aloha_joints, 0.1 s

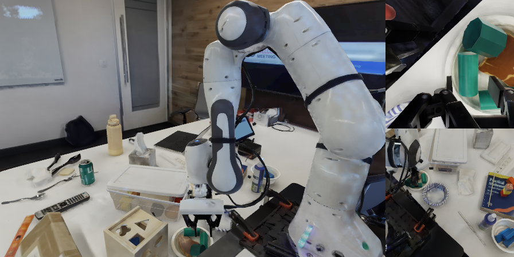R joints 11 40 2 -149 -25 180 85, 304 121 52, -16 -1 -99, 73 67 -12, 48. Camera -93 563 667, 69 -64 -35, -67 -74 4
[0.201, 0.692, 0.030, -2.608, -0.437, 3.144, 1.481, 0.55]

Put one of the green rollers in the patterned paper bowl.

[0.224, 0.765, 0.009, -2.564, -0.433, 3.172, 1.485, 0.55]
